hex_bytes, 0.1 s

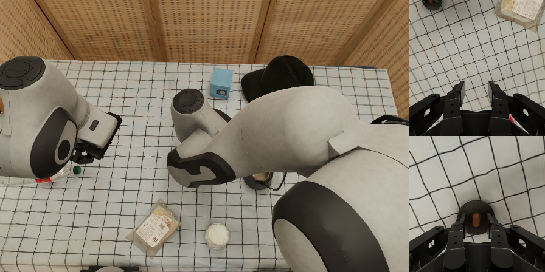R -33 836 286, 1 100 0, -35 0 -94, 28. L -261 646 229, 0 100 1, -36 1 -93, 35. Camera 870, 0 93 37, 100 0 0

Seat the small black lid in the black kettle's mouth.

8008008008047F87FFFEB800800800800800800982
